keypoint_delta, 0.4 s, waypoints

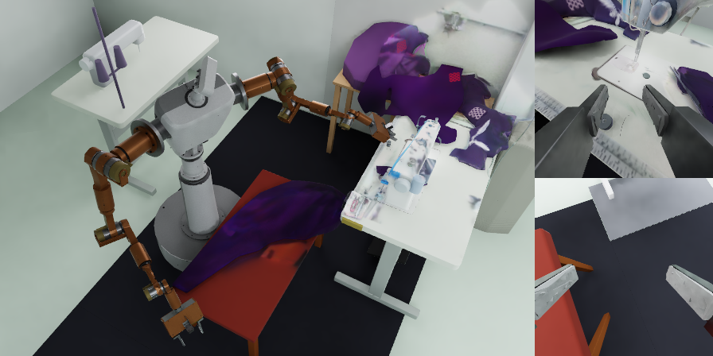R -322 1949 776, 32 85 -42, -79 -1 -62, 84. L 650 1674 1715, 83 55 -5, 1 -10 -100, 32. Base. Head 50 49. Camera 1763, 0 76 65, 100 0 0

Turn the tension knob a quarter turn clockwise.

L508521525504417437536414423 B500500500 E499500
